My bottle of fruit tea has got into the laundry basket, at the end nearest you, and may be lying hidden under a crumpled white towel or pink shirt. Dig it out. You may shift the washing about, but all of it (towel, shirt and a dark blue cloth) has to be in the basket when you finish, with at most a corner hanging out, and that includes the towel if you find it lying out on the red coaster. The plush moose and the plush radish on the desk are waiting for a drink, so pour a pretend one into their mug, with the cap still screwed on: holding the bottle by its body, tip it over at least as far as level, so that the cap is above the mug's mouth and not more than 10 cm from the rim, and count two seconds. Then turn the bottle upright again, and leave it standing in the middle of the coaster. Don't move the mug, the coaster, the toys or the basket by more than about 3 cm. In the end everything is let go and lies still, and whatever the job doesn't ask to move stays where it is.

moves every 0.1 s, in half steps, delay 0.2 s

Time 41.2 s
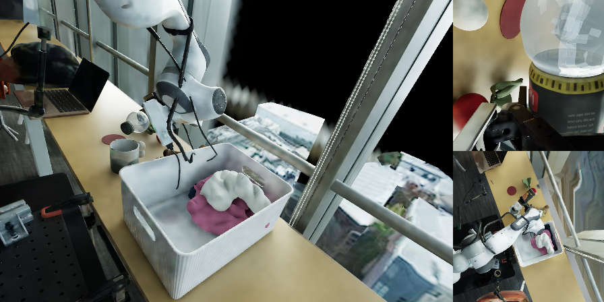C528 R443582443432547557448415509067e432479329

R502508505505504498490
R501508503
R498504499
R497502497
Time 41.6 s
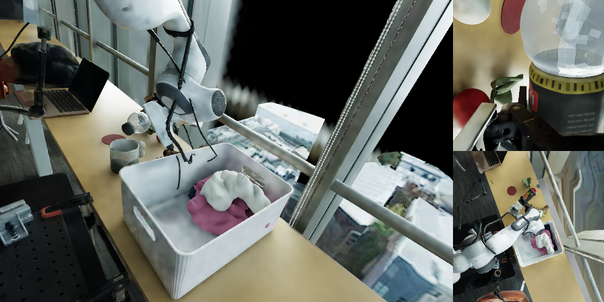C528 R444583444434546559447415507067e433479329

R497498497
R499498497
R499496497
R499496497
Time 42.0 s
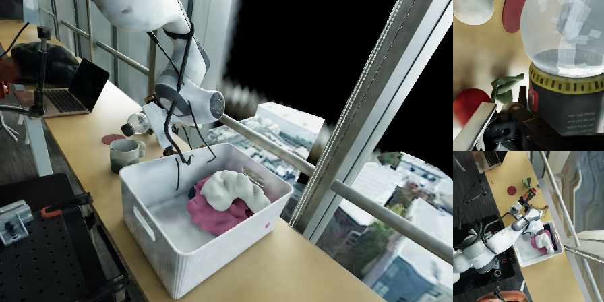C528 R444584444434546559447415507067e433479329

R499496497
R499496497
R499496497
R499496497
R499496497
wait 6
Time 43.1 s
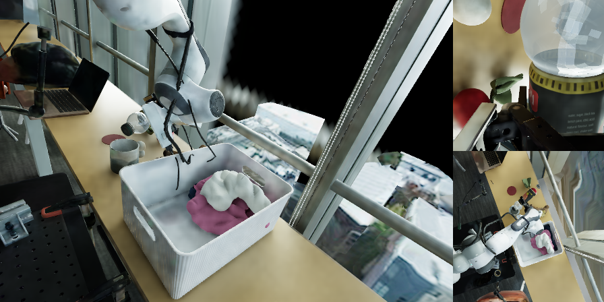C528 R443583444434546559447416507067e433479328

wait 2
R497494503495508511490
R493484506492514523490
R488476508488520534490
R483466508485524544490
R480458507486526548490
R478454506484526552490
